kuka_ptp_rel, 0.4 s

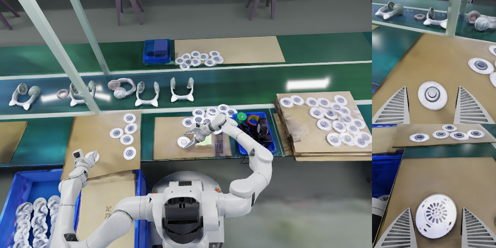R joints -18 -44 -69 -81 26 -17 57, 536 -10 35, 2 68 -73, 100 -2 1, 97. L joints 125 49 -53 -122 -84 44 26, 410 605 117, 67 28 -68, 38 -93 -1, 100. Camera -194 -31 1414, 53 1 -85, -2 -100 -3

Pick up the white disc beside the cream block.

R: PTP_REL {A1 -0.36, A2 0.66, A3 -0.25, A4 1.28, A5 -0.33, A6 0.92, A7 -0.20}
R: GRIP(96.7)
L: GRIP(100.3)
